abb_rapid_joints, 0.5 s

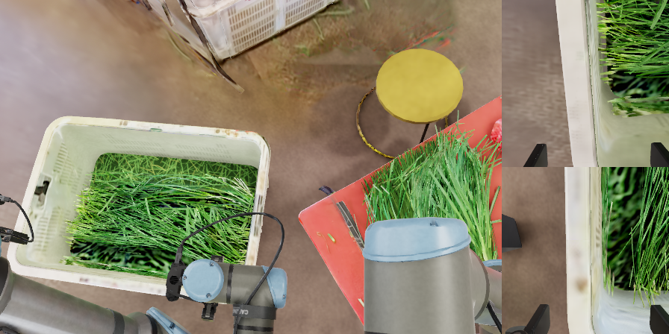R joints -10 -125 -111 -28 90 3, 239 205 371, 4 14 -99, 97 -24 0, 88. L joints -36 -123 -110 -36 92 72, 434 752 375, 0 1 -100, -30 -95 -1, 87. Camera 147 -21 1496, 33 9 -94, -10 -99 -13
T_ROB_R: MoveAbsJ [-10.5,-124.8,-110.7,-27.6,90.3,3.1], vmax, fine, tool0;
T_ROB_R: g_MoveTo 87.6;
T_ROB_L: MoveAbsJ [-35.5,-123.1,-109.7,-36.5,91.8,72.1], vmax, fine, tool0;
T_ROB_L: g_MoveTo 87.3;

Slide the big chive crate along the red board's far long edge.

T_ROB_R: MoveAbsJ [-9.1,-124.5,-111.1,-27.3,90.1,4.5], vmax, fine, tool0;
T_ROB_R: g_MoveTo 87.4;
T_ROB_L: MoveAbsJ [-35.9,-123.7,-108.8,-37.0,91.9,67.8], vmax, fine, tool0;
